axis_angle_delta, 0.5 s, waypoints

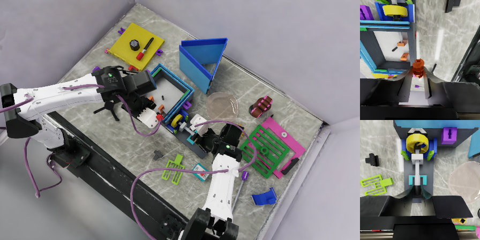R 352 -135 72, 5 72 -69, 100 -6 1, 22. L 299 112 152, 2 -25 -97, -100 8 -5, 30. Camera 201 -149 883, 20 15 -97, 58 -81 0

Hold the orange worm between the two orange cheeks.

right rotation: 0.96 0.00 0.29 0.1; gripper: 0.6
left position: 5.5 -0.8 -0.9; rotation: -0.06 0.99 -0.12 2.6; gripper: 1.7
